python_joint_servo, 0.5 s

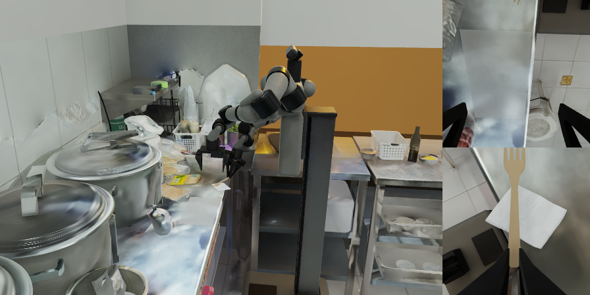R joints -2 57 -54 -143 16 56 -1, 262 -13 46, 24 47 -85, 90 -44 1, 9. L joints -54 74 -74 -141 -7 58 -58, 307 196 168, 1 2 -100, -100 -4 -1, 89. Camera 19 1730 833, 15 -93 -34, -99 -16 0
right.servo_j([-0.032, 0.999, -0.943, -2.495, 0.278, 0.973, -0.025])
right.gripper.move(0.009)
left.servo_j([-0.945, 1.287, -1.288, -2.463, -0.119, 1.018, -1.005])
left.gripper.move(0.089)

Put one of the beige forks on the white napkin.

right.servo_j([-0.070, 0.992, -1.005, -2.404, 0.285, 0.884, -0.003])
right.gripper.move(0.006)
